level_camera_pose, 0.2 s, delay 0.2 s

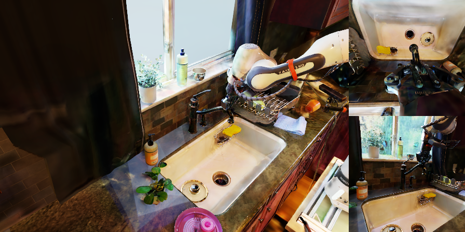R 266 630 932, -13 99 10, -72 -2 -69, 22. Camera 880, 0 58 81, 100 0 0
R567657483487599510428498431022

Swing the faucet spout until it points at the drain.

R564657482488598513427500432000
